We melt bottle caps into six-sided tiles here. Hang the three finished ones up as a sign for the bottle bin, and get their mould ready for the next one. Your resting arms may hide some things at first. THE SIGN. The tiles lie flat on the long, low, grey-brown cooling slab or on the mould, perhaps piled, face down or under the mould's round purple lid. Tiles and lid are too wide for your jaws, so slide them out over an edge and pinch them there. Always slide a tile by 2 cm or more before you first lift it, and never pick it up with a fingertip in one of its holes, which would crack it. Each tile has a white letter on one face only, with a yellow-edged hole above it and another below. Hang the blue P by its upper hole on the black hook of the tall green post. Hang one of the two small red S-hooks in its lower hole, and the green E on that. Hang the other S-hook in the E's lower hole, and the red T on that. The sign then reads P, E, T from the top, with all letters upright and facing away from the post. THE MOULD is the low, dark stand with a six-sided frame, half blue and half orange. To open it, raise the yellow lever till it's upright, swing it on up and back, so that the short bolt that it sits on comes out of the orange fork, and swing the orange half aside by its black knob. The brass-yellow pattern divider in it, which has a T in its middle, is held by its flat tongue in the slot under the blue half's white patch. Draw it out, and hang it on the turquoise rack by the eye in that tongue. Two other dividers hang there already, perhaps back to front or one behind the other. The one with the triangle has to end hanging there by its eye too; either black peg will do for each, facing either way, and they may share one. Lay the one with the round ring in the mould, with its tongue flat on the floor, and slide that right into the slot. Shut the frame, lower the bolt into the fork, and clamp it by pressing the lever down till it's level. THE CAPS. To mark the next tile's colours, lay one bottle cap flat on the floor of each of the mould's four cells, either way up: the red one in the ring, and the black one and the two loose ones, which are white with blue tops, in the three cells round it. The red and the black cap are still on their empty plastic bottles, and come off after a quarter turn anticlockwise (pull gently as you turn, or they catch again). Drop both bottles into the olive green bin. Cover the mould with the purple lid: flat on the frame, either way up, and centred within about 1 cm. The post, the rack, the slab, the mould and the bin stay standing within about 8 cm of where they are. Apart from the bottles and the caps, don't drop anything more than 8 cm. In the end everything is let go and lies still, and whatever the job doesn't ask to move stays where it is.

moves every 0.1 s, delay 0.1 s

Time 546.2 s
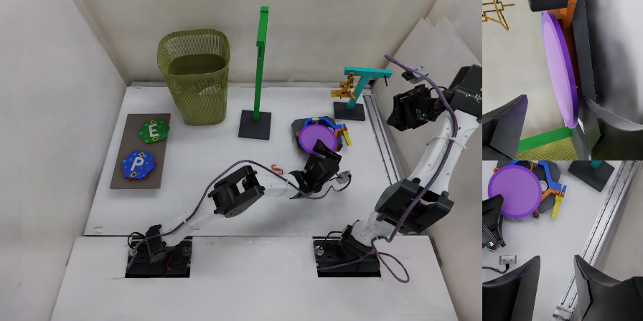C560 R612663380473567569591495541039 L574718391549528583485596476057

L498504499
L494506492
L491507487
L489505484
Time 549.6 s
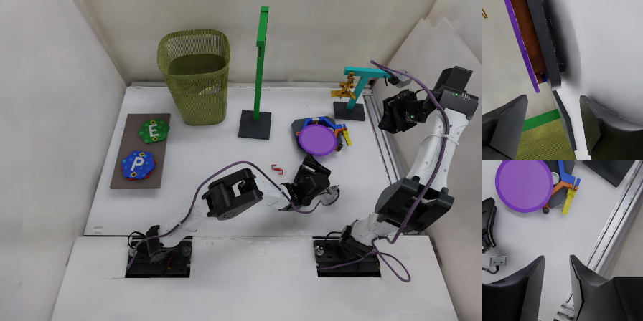C560 R605672380469575558587499549027 L563726381546536582476593473057

R476527502491493491493 L482442499501497491500
R476527503491494491490 L475451501499496491500
R476529504491494491490 L468465503497494493500
R477530505491495492493 L463477504495493495500
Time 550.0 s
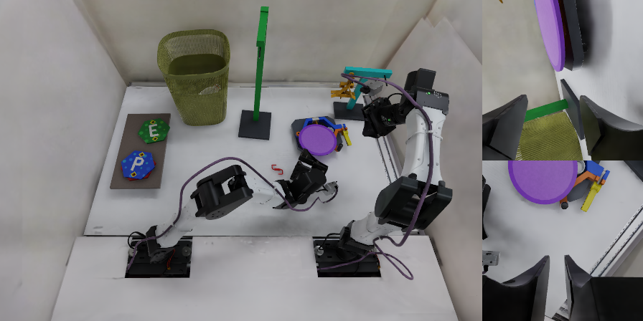C560 R595681379469584545581499558011 L557714379546533582482594472057

R478531505490495492494 L458481505493491495500
R479530506490495493495 L454481507492490494500
R478530506491495493500 L450480507491489494500
R484522505494497494500 L461481506493491494500
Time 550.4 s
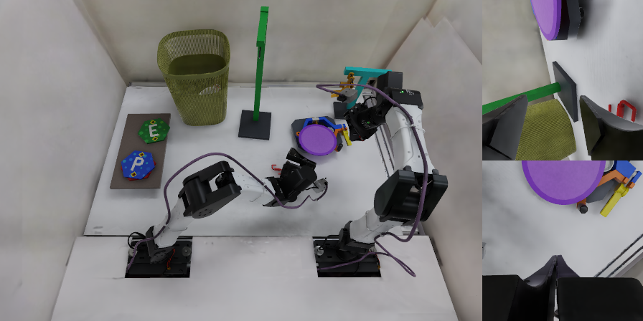C560 R588690379470590533577502564001 L546713380541539582484592464057

R483523504493497494496 L462483505493491494494
R482523504493497494500 L460487504492491494494
R477528504491496494500 L453490503491490495495
R481524503493497495500 L463488502492492495500
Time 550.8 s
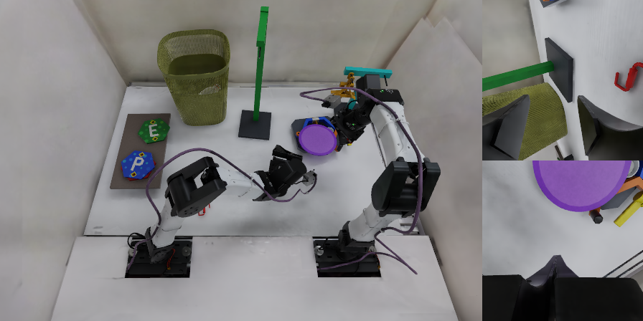C560 R581698380474594521572504570000 L531712382533545583490589455052

R481524503493497495500 L463486504492492494500
R481523503493497494500 L461488503491493494500
R476527503491495494500 L454492502490492495500
R480523503493496495500 L463492501492493495500
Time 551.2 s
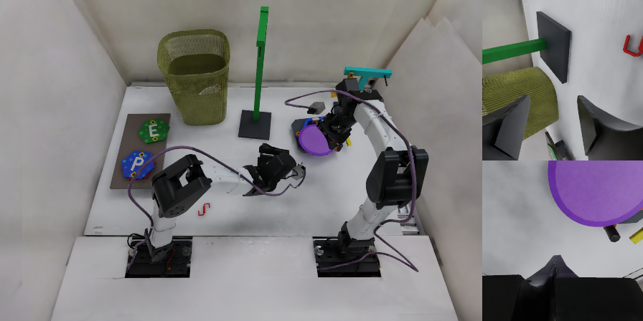C560 R574707380477597510567508574000 L519710384527551582497585448052

R482521504494496495500 L464491502492493495495
R483517505495497495500 L462493501491493495495
R480520506494496495500 L455495500489492496500
R482516506496497496500 L463493500491494496500
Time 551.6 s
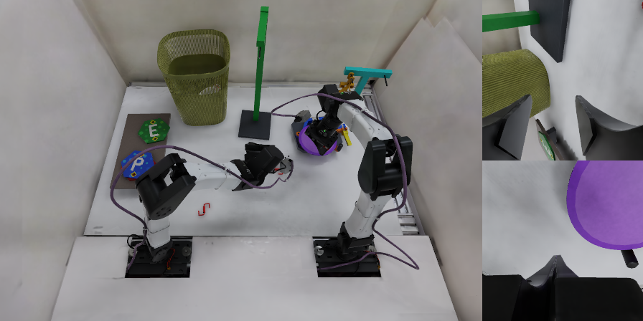C560 R569715379481598499563513577000 L507709385522556580503581442047

R489512505498499497500 L462493500491493495500
R496508506 L461495498491494496500
R499509506503501499500 L455497498489493496500
R499509505 L464496498491494496500
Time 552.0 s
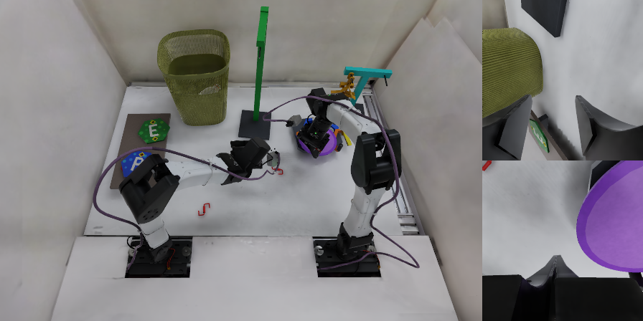C560 R566719380482598496561514578000 L495708387517562577510576436047

R499510502 L463495499491493496495
R499508501 L463497497490494496495
R499507501 L457498496489493496500
R499506500 L463497497491494497500
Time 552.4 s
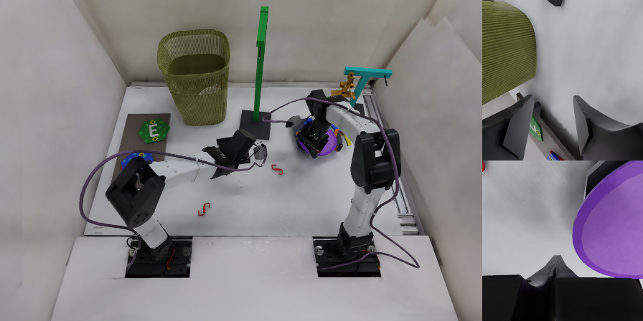C560 R566722381482598497561513578000 L483707388512568573518571431043

R499506500 L463496497491494497500
R499506500 L463498496490495497500
R499507499 L458498496489494496500
R499506499 L464496497491495496500
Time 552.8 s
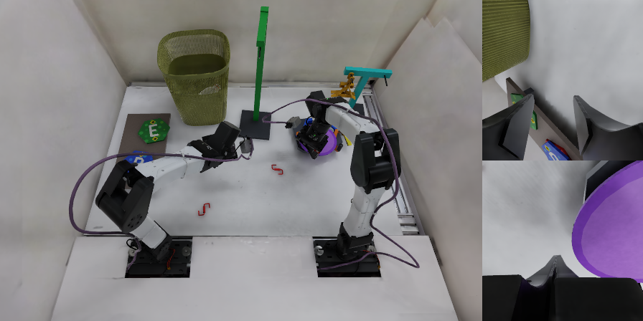C560 R566723381482598497561513578000 L472707389508572569524565428043

R499505499 L465496496491495496494
R499503499 L466496496490496496494
R500502499 L461495497489496496500
R500502499 L468491499492497497500
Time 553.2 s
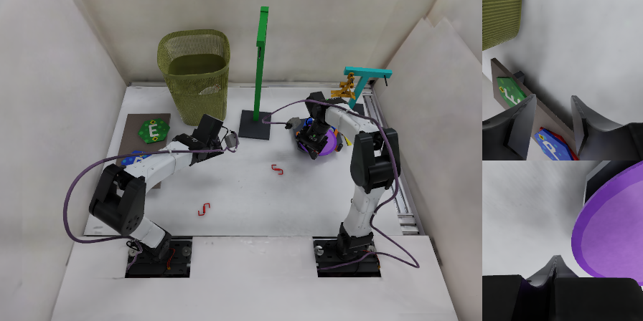C560 R566724381482598498561513578000 L457709389502580560534556425037

R500502499 L469486501494497496500
R499502499 L471484503494498496500
L464483504493496495500
L469484504495497496500
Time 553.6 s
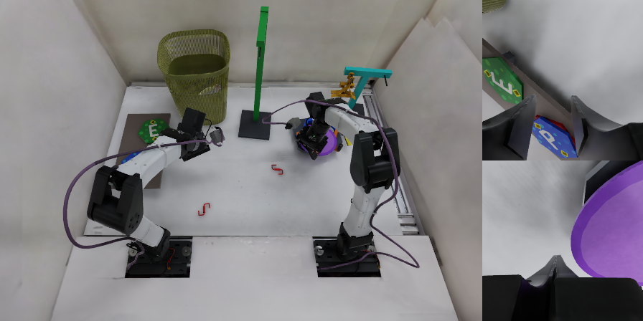C560 R566724381483599497562513578000 L446709390499584555540550423037

L470487502493498496495
L470491501491499496495
L464491502490497496500
L470493503492498497500
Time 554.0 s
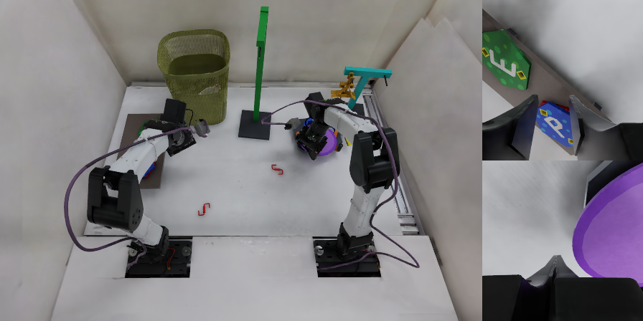C560 R566724381483599497562513577000 L432706392497587549549544425033

L470495500491498497500
L470496499490499496500
L466494501490497495500
L459495502490495495492
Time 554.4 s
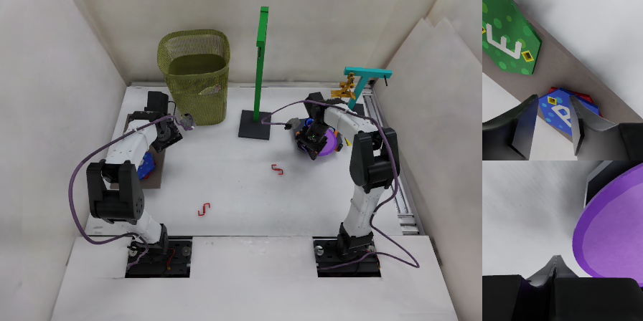C560 R566724381483599497562513577000 L420706393495591541556537425033

L460497500489496495492
L469498500490498495494
L469501499490498495489
L468502499489497495489
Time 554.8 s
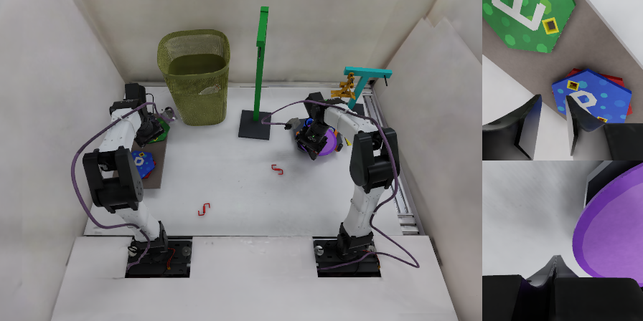C560 R566724381483599497562513577000 L407707394493594533563530428024

L475501499491498495492
L472502499491497495490
L472503497491496495491
L477501498492497495494
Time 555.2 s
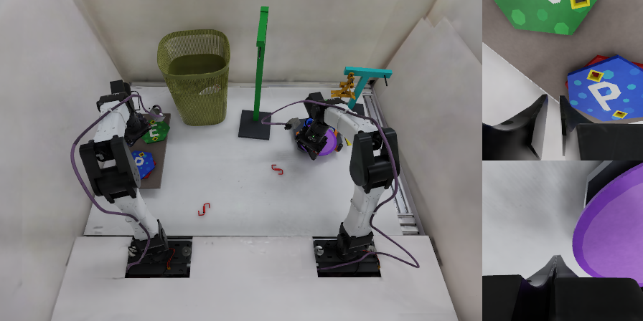C560 R566724381483599497562513577000 L396709395493597523568521430002

L478503499492497495500
L482503497492498495500
L484501498493499495500
L491500497495500496500
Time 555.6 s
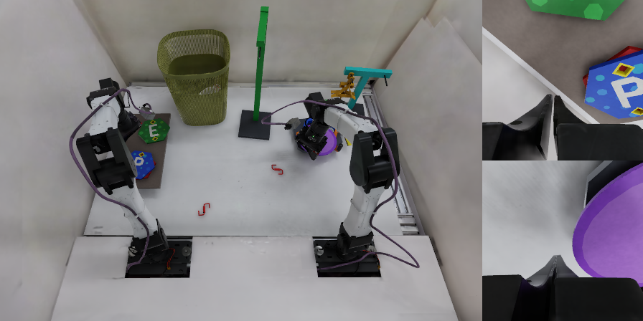C560 R566724381483599497562513577000 L388712396494598517573516433002

L492499495496500496496
L494498496496500496500
L493498498497500496500
L492499499497500496500
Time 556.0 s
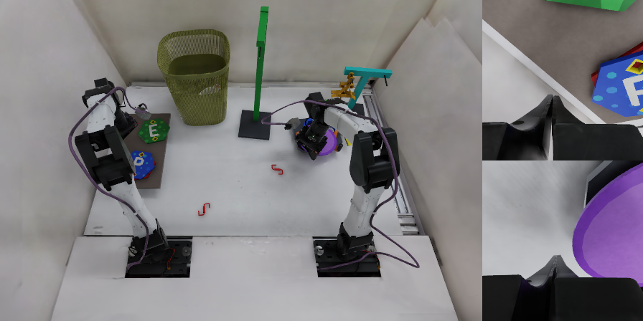C560 R566724381483599497562513577000 L384713396494599514575513435000

L493499497496500496500
L493498498497500496500
L494498498497500496500
L497497497497501497500
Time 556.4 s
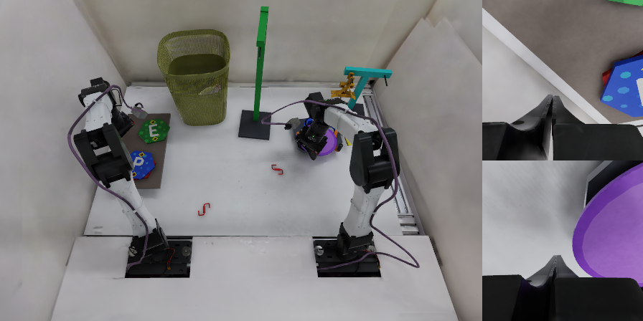C560 R566724381483599497562513577000 L381714396495599512576512436000

L499496497498501497500
L502496497498502497500
L502496497499502497500
L502496498499502497500
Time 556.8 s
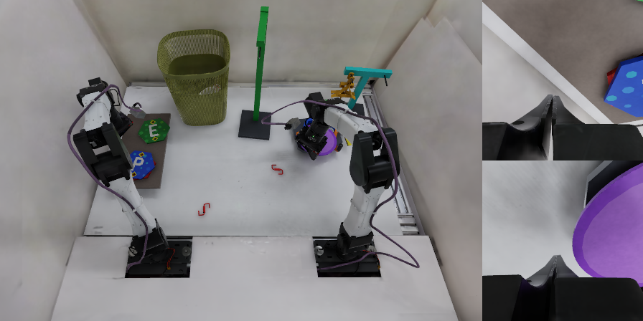C560 R566724381483599497562513577000 L380714396495599511577511437000

L502496498499502497500
L502496498499502497500
L502498498
L502500498
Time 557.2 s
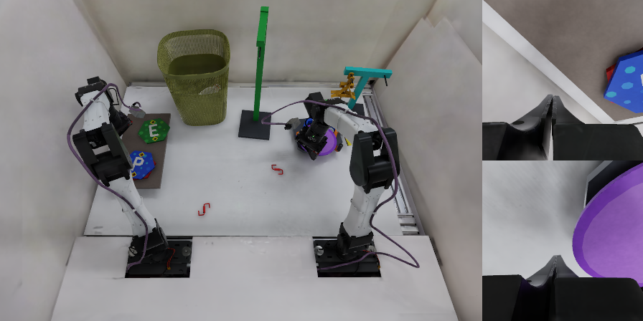C560 R566724381483599497562513577000 L381713396497599510576509435000

hold
hold
hold
hold
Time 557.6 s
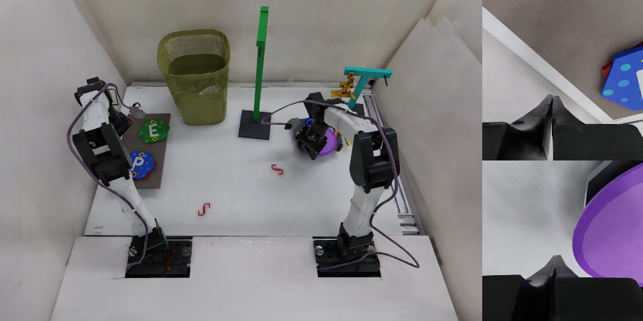C560 R566724381483599497562513577000 L381713395498600509576507435000

hold
R501499502
R503499504
R504499506
R505499508
R505497512
R505495514
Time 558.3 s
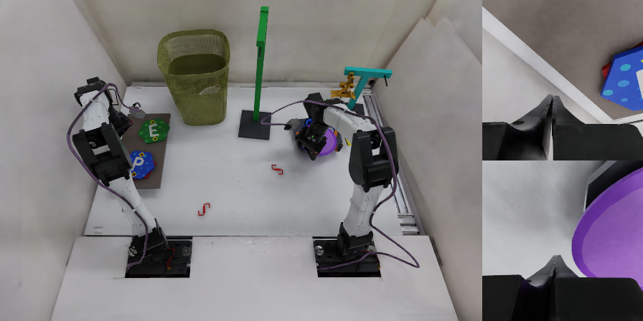C560 R566725382484599496562513578000 L381713395498600509576507435000

R509494520
R511495521
R510495517
R510496515
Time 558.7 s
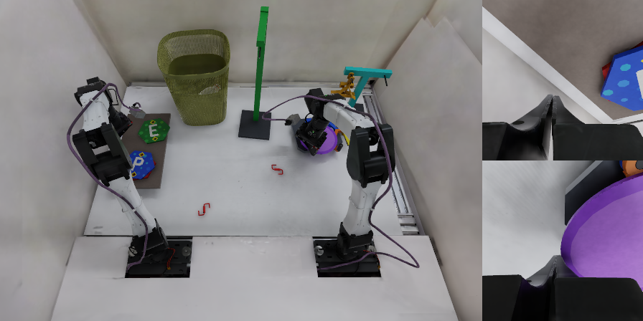C560 R567725387483599497562513578000 L381713395498600509576507435000

R509495512
R508495513
R508495513
R508496510
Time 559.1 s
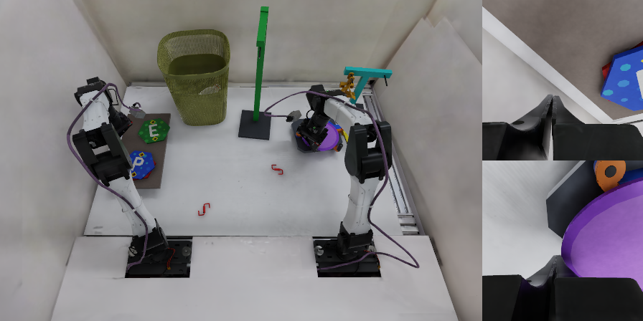C560 R569725391483599497562513578000 L381713395498600509576507435000

R508496509
R508496509
R508495510
R507496509
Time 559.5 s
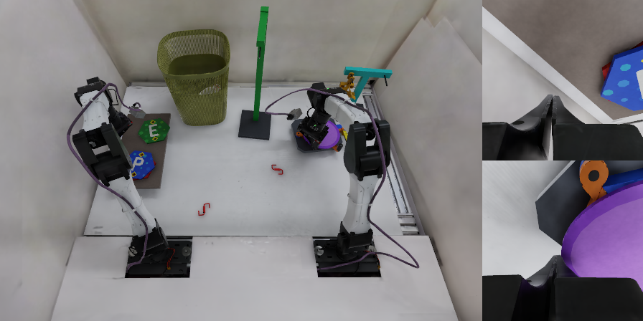C560 R570725393483599497562513578000 L381713395498600509576507435000

R506496506
R505496503
R505496502
R505495502
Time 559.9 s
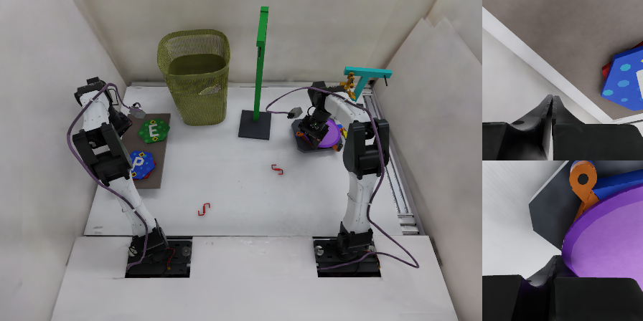C560 R570725394483599497561513578000 L381713395498600509576507435000

R504496502
R503497501
hold
hold
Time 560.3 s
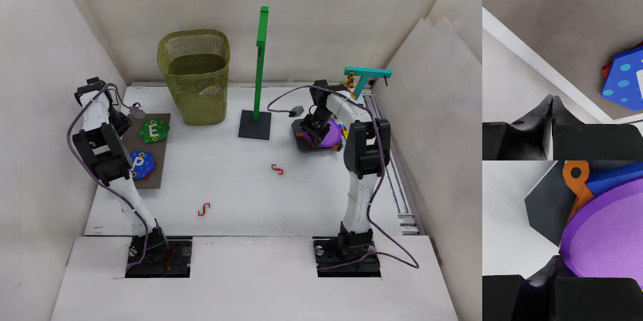C560 R571724395483599497562513578000 L381713395498600509576507435000

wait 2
R498500496
R497500492
R496493491
R496487489
R511473488500498500500
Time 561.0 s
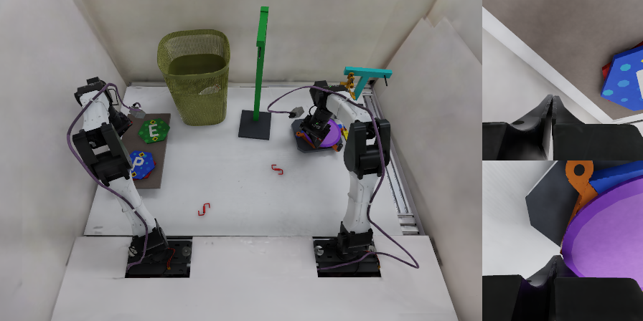C560 R571724394484599496562513578000 L381713395498600509576507435000

R526460485500496500500
R538456485501494500500
R545457487502493500500
R545463486502491500500
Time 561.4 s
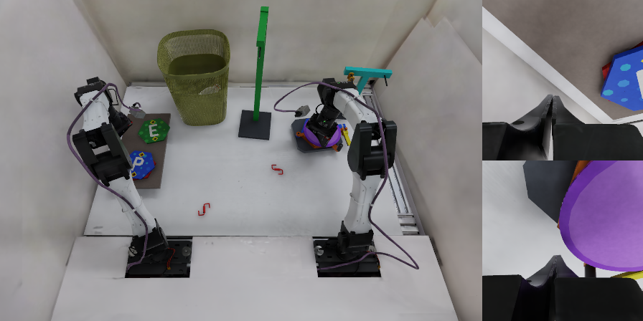C560 R579718392484599494560515579000 L381713395498600509576507435000

R529474488501491500500
R528483496500490500500
R530487505501490500500
R526489508501492500500
